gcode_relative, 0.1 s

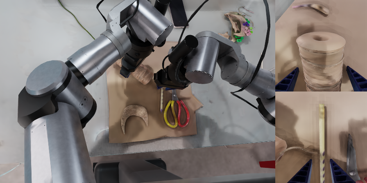R 334 -46 30, 5 4 -100, -11 -99 -5, 32. L 410 69 41, -3 -4 -100, 78 -63 0, 85. Camera 154 199 700, 23 -20 -95, -4 -98 20

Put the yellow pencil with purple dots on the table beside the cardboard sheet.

T1 G91 G1 X0.6 Y0.0 Z-1.6 A0.0 B0.0 C0.0 S31.6
T2 G91 G1 X0.0 Y0.0 Z0.0 A0.0 B0.0 C0.0 S84.4
